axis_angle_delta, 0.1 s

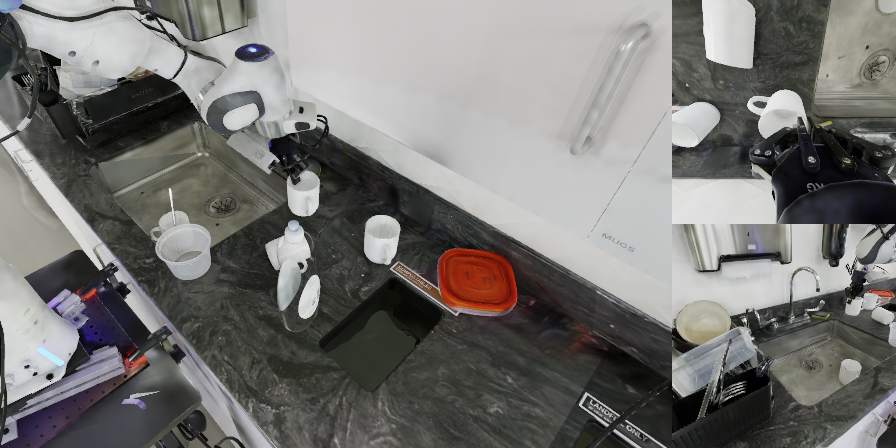R 627 -103 251, 21 0 -98, 3 100 0, 7. Camera 102 -749 924, 51 49 -71, 70 -72 1

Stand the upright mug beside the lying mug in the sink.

position: -0.1 0.2 0.1; rotation: -0.17 -0.60 -0.78 0.4; gripper: 0.0
